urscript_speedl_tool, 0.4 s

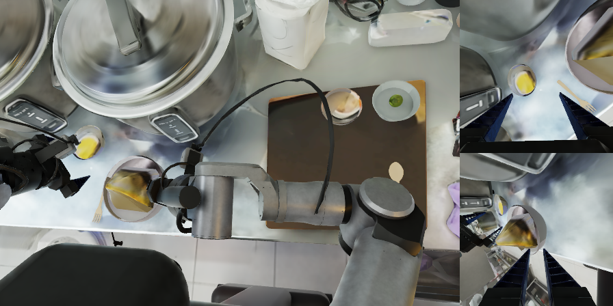R -339 748 125, -63 74 21, 70 67 -25, 29. L -594 754 232, 11 90 41, 50 31 -81, 102. Camera 851, -22 93 28, 97 23 0

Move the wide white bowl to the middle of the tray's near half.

speedl(in_tool([-0.001, 0.002, 0.021, 0.00, 0.00, -0.01]), a=5) # right
rq_move(183) # right
speedl(in_tool([0.000, 0.000, 0.000, 0.00, 0.00, 0.00]), a=5) # left
rq_move(0) # left
